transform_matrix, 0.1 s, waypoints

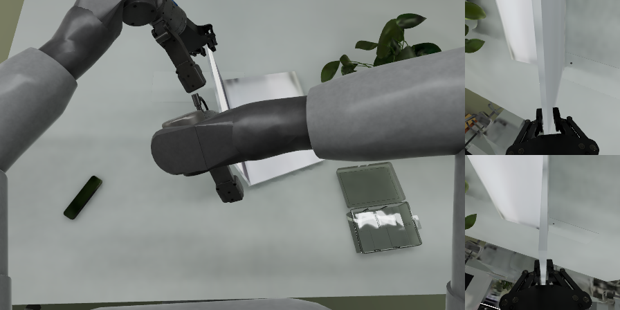R 457 9 262, 56 -14 -81, -20 93 -30, 11. L 636 49 265, 29 -40 -87, -19 87 -47, 17. Camera 147 3 858, 36 -2 -93, 0 -100 2
right matrix: -0.802 -0.203 0.562 0.457 -0.335 0.932 -0.142 0.009 -0.495 -0.302 -0.815 0.262; gripper: 0.011
left matrix: -0.939 -0.187 0.290 0.636 -0.297 0.865 -0.404 0.049 -0.175 -0.465 -0.868 0.265; gripper: 0.017

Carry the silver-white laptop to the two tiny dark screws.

right matrix: -0.795 -0.186 0.577 0.461 -0.328 0.932 -0.152 0.009 -0.510 -0.310 -0.802 0.267; gripper: 0.001
left matrix: -0.936 -0.188 0.299 0.638 -0.307 0.852 -0.424 0.045 -0.175 -0.488 -0.855 0.274; gripper: 0.000
